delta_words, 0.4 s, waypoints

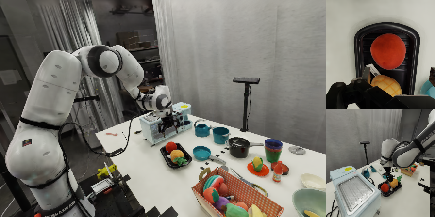R -29 500 871, 2 100 0, 95 -2 32, 88. Camera 636, -5 33 94, 99 16 0

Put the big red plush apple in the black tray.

R left 3 up 6 near 2 tipleft 2 open 1
